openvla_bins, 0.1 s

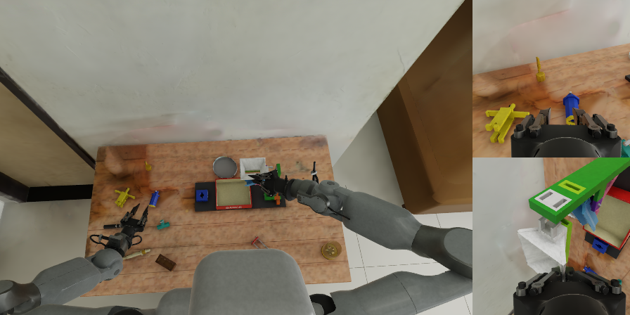R 49 70 1092, -73 -18 66, 3 95 30, 6. L -386 204 1249, 16 -58 80, 97 22 -4, 37. Camera 1272, 0 -44 -90

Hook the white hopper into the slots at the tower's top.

128 128 128 128 128 128 0 129 129 129 128 129 128 104
